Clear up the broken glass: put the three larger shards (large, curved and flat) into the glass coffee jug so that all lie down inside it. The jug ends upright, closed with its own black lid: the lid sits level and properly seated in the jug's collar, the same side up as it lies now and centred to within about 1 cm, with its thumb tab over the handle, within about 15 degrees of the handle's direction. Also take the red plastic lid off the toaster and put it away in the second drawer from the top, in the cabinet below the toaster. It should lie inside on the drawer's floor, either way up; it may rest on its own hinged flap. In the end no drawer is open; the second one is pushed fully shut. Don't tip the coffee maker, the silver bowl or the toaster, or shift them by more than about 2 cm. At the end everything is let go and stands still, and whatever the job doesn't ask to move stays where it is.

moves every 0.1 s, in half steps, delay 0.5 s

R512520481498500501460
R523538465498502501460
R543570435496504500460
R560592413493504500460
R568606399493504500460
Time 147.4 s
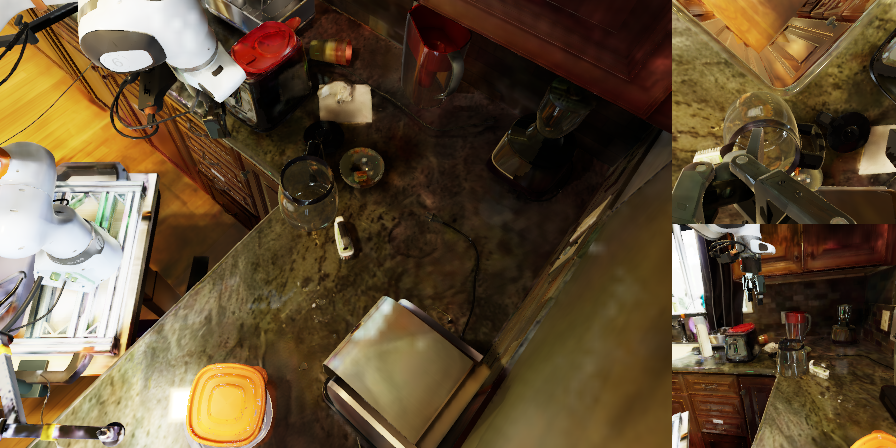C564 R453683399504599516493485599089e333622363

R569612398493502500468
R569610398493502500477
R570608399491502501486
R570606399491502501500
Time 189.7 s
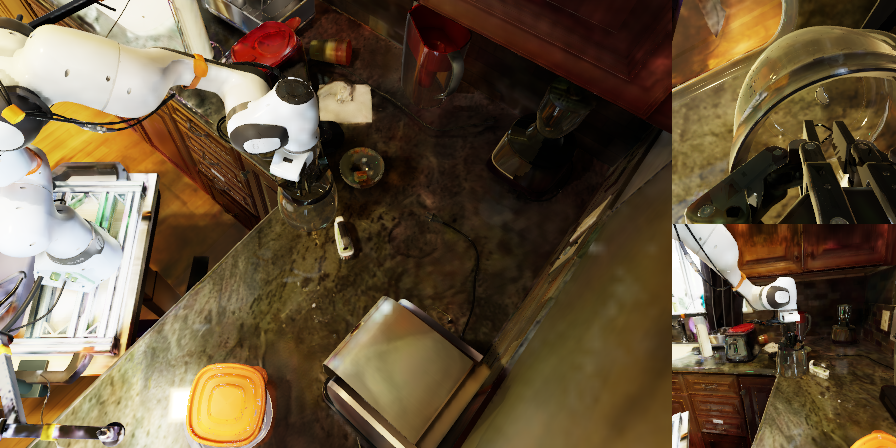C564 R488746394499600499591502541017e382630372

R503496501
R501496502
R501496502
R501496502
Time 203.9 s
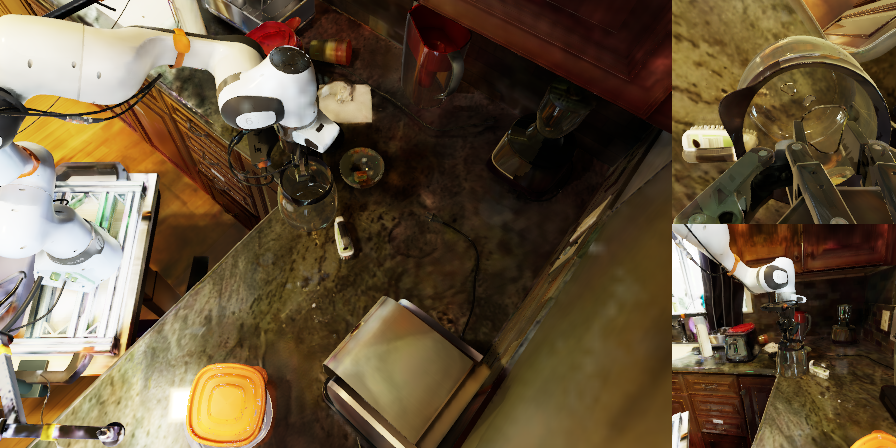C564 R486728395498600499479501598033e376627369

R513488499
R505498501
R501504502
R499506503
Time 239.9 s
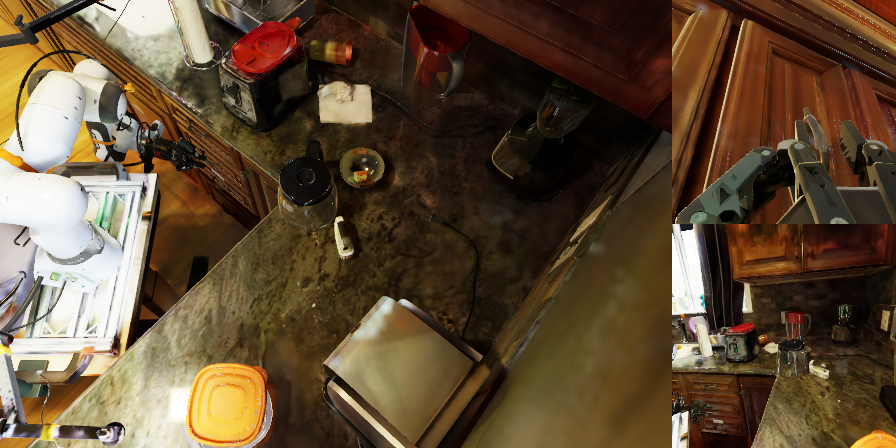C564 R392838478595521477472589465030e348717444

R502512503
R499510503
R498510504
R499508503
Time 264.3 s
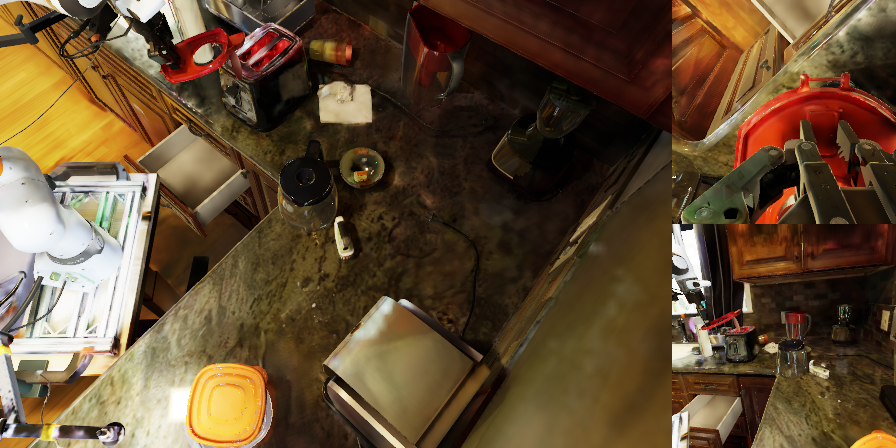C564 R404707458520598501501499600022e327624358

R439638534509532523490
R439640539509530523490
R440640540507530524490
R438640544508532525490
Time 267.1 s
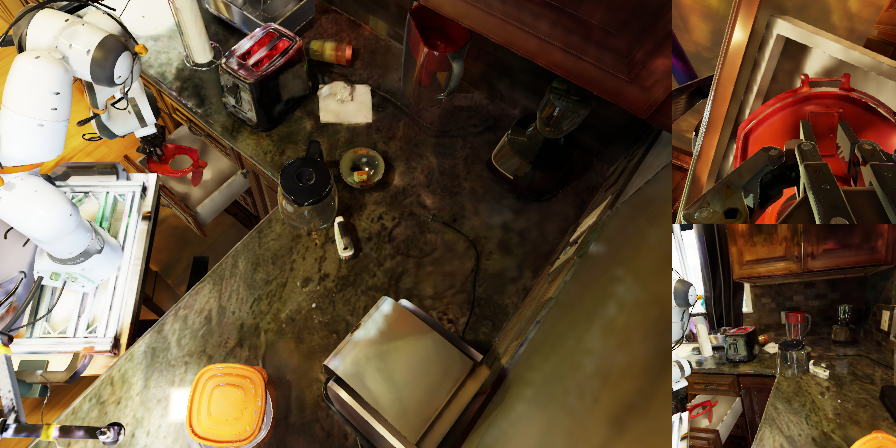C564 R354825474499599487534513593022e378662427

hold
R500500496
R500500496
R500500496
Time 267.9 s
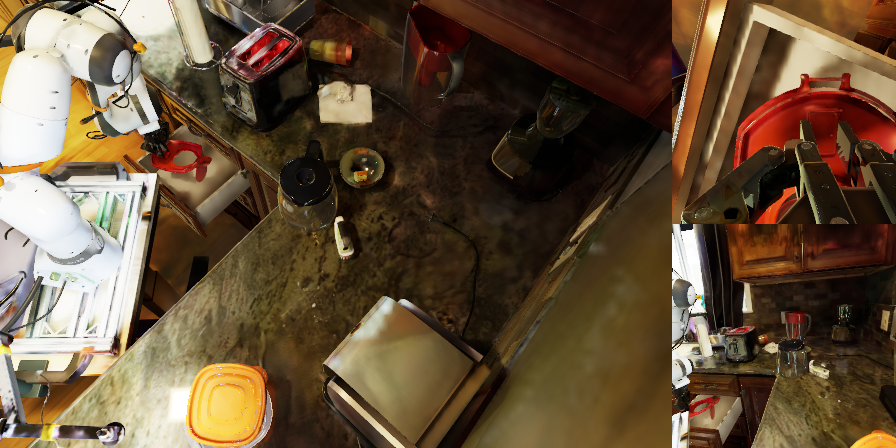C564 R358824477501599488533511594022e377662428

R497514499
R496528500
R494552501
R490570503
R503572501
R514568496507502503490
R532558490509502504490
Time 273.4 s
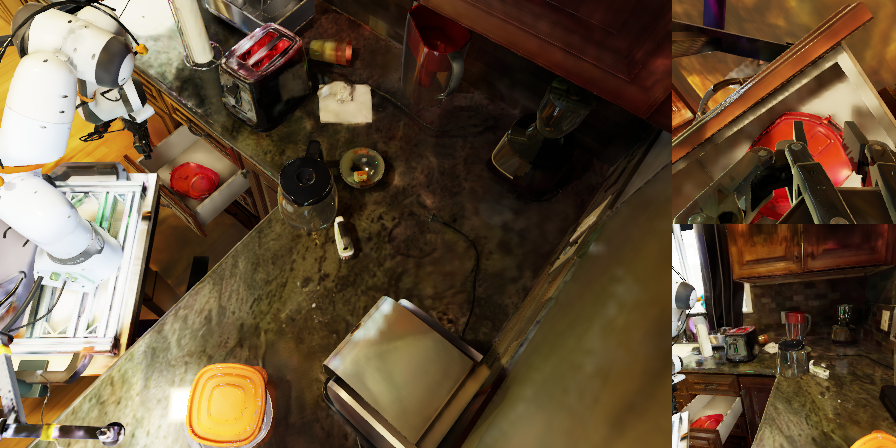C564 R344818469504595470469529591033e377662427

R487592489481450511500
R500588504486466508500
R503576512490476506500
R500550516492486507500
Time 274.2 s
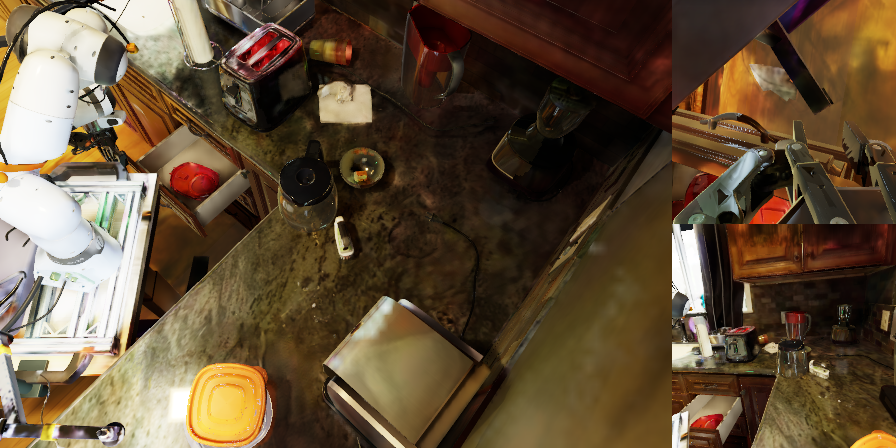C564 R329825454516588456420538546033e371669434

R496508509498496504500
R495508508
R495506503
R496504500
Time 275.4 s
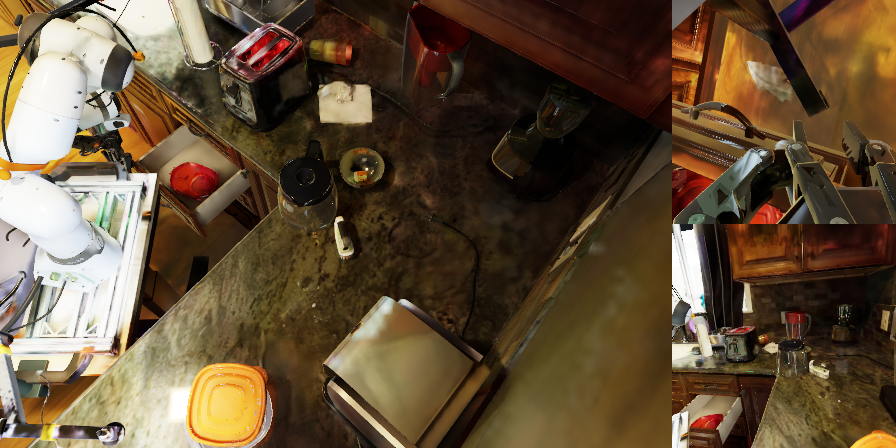C564 R329829456516588455417536542033e371675437

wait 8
R504496502
R509498507
R515498514
R521498523
R525496529
R525498534
R531498540503496498500
R537500546506494499500
R551502562513492495500
R564504576519490493500
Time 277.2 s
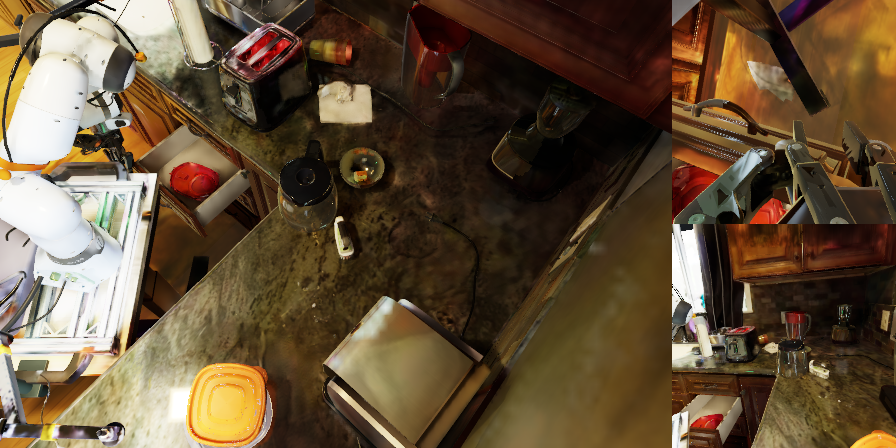C564 R331829457516588455418537543033e372675436

R581504596535486488500
R594506609546480484500
R602506619556478480500
R601504617559478478500
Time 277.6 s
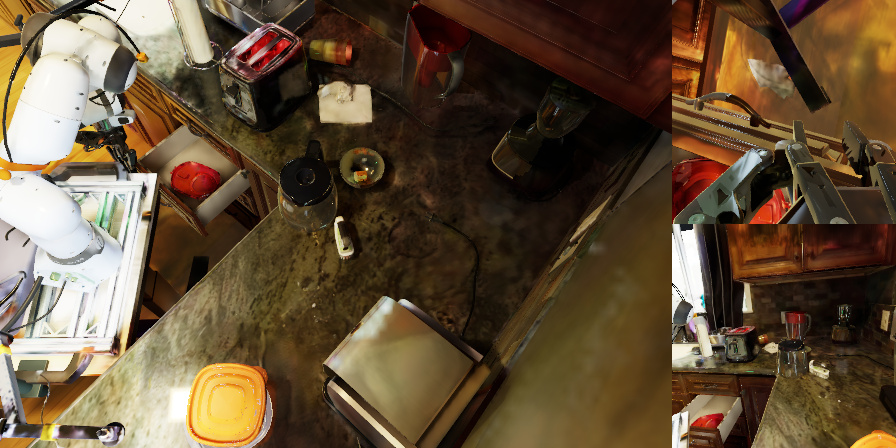C564 R333828460515588455418537544033e373675436

R595502611564478478500
R589498605566478477500
R584496601568476478500
R580494599570476477500
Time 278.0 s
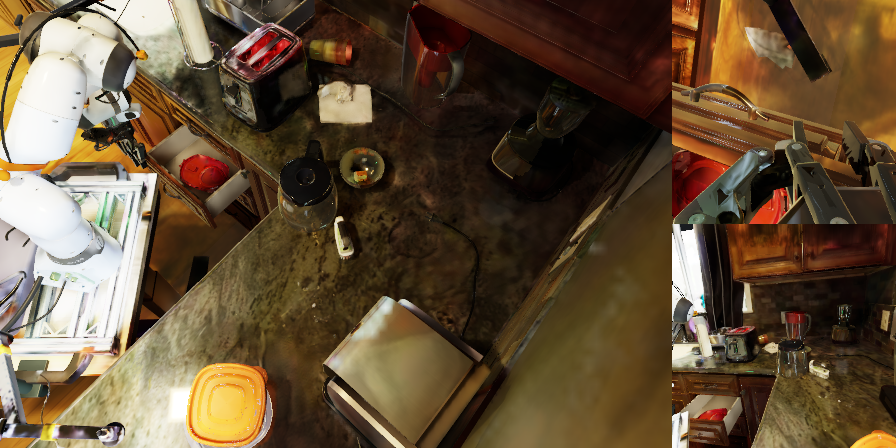C564 R343829471522593470417534545033e372673435

R568494585560478480500
R556494578552480483500
R541496569539484488500
R534498561532488490500
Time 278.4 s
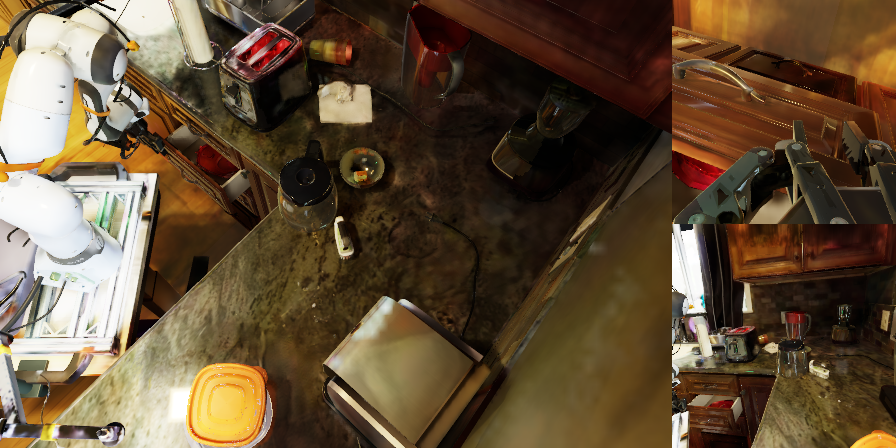C564 R357831486535594503417529547033e368670435

R531504556521490492500
R532508553515492493500
R530510550510492494500
R528512546509492495500
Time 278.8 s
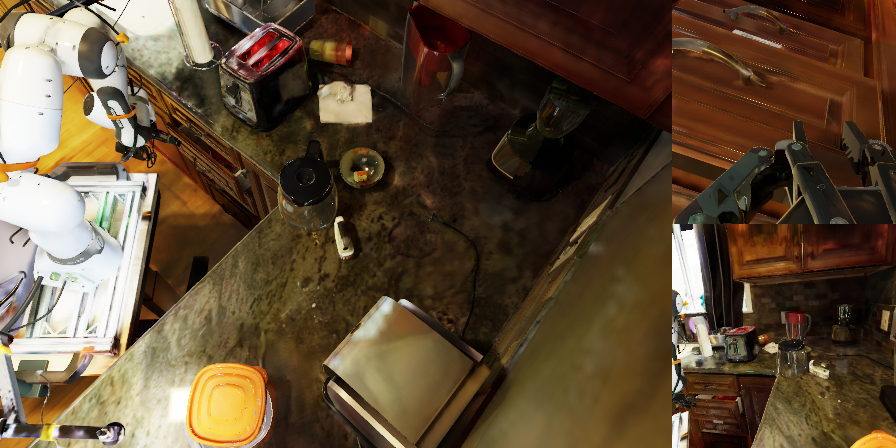C564 R366830495541585532415524547033e364670436

R521512539507494496500
R517514532505494497500
R516512530505494497500
R516512530505494497500
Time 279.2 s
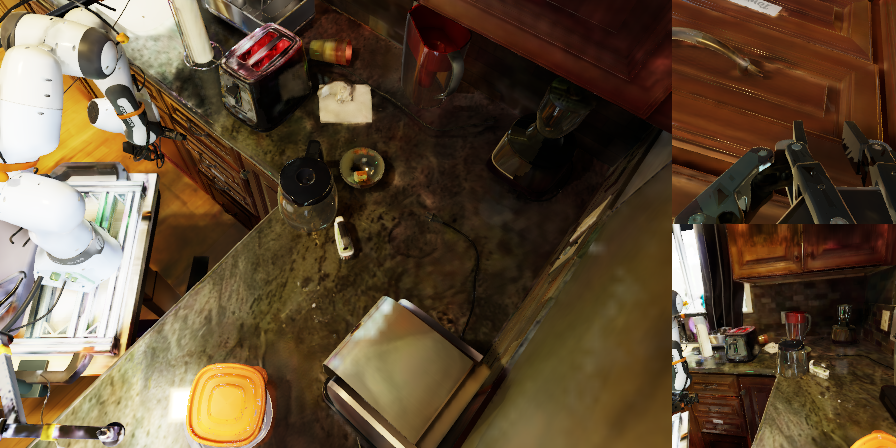C564 R370829501543581539415522547033e364670437

R516512530505494497500
R516512530505494497500
R516512530505494497500
R516512530505494497500
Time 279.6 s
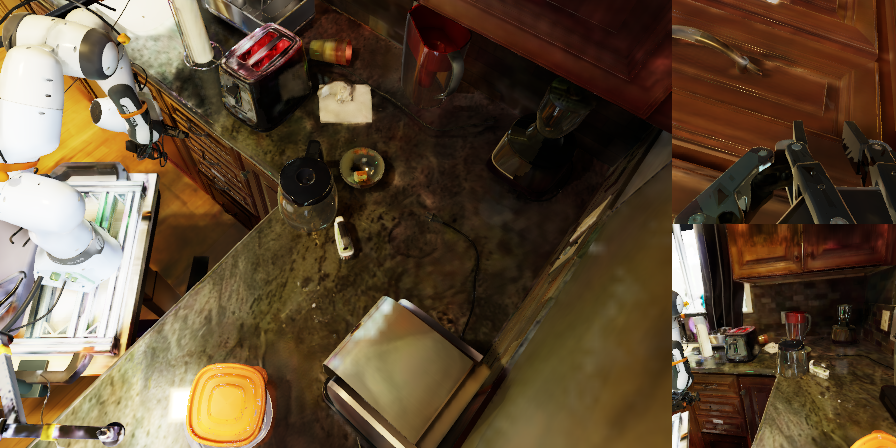C564 R371829502543581540415522547033e364671437

R516512530505494497500
R516512530505494497500
R502508515501494497500
R490502499497496499500
R469498476484500505500
R451492453472504508500
R441490444465504512540
R443486443463502513540
R456488454469500511540
R468492463476498510536
R479496473485496507527
R485500479490494506519
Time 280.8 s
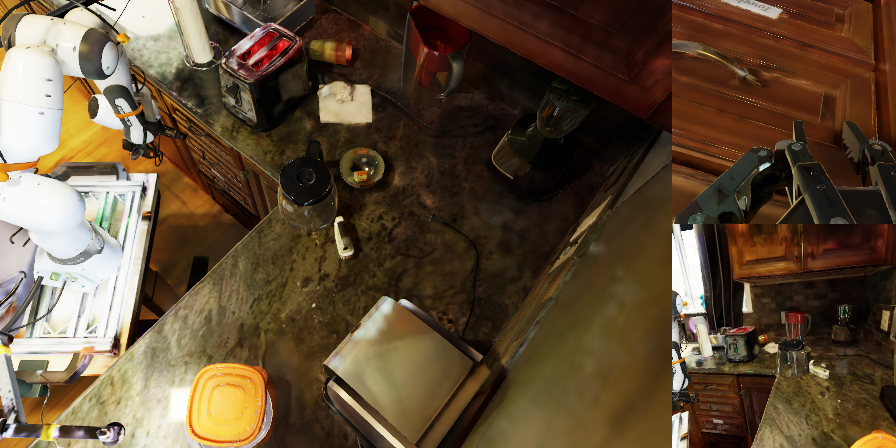C564 R367829498543585531417524550035e364670436

R488500484494494506510
R490500487496494505500
R489500490496494505500
R489500490496494505500
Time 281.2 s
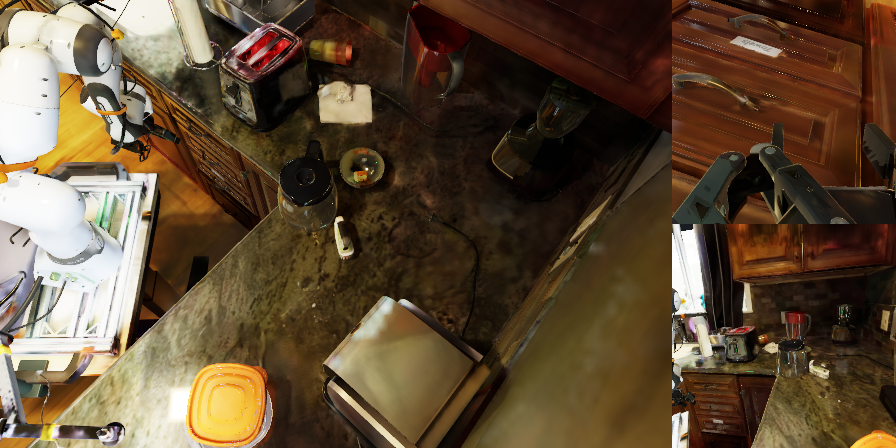C564 R363827494541589519417527549070e363668436

R493500492498496504500
R497498495
hold
hold
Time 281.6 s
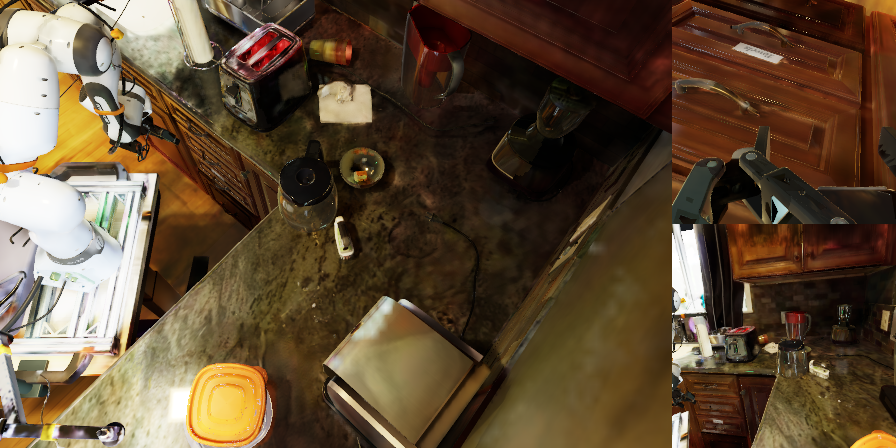C564 R362827493540590518417527548080e363667435

hold
hold
hold
hold
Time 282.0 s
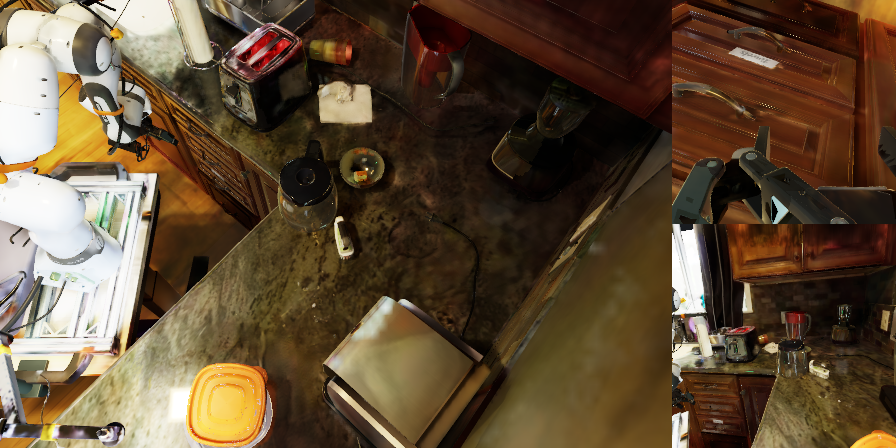C564 R361827492538591518415526546080e363667435

hold
hold
hold
hold
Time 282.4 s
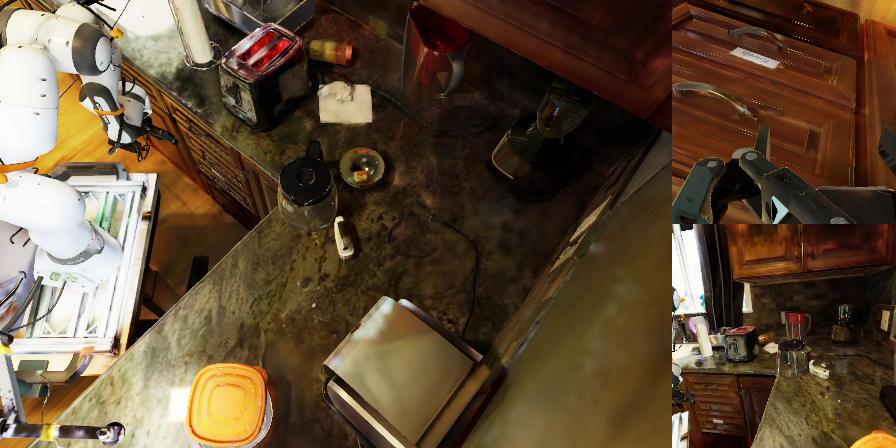C564 R361827492538591518415526546080e363666435

hold
hold
hold
hold
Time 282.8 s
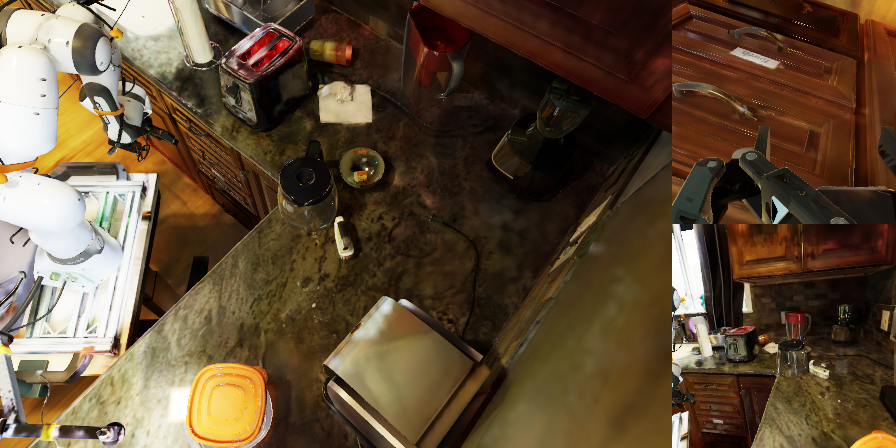C564 R361827492538591518415526546080e363666435

hold
hold
hold
hold
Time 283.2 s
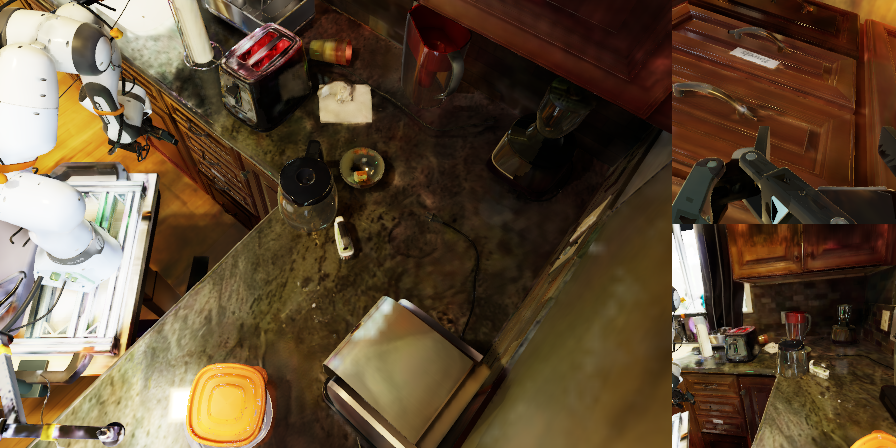C564 R361827492538591518415526546080e363666435

done
